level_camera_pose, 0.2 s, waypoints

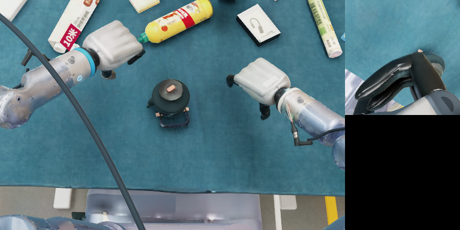R 179 731 356, -20 97 -17, -64 0 77, 96, tips -29 75 128, -37 159 129, -35 80 77, -48 80 63, -63 76 56. L -111 663 403, 5 100 -6, 77 0 64, 36, tips 13 97 109, 33 128 132, 34 76 83, 44 79 65, 61 78 58. Camera 854, 0 92 40, 100 0 0
R545683339480597483436500577096t500500500i500500500m500500500r500500500l500500500 L472666351505600494577500564036t500500500i500500500m500500500r500500500l500500500

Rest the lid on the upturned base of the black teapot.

R545683339480597483436500577102i500499500 L471665350505600493577501564042
